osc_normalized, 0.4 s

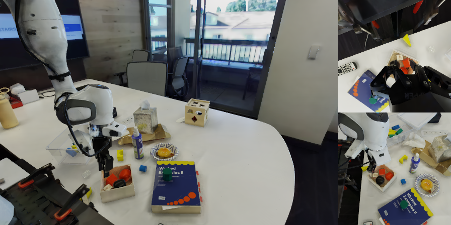R 336 -40 116, -18 -1 -98, 34 94 -7, 49. Camera 9 -546 638, 77 46 -44, 51 -86 -2

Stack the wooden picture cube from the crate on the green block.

[0.000, -0.005, 0.000, 0.007, 0.000, 0.005, -0.14]
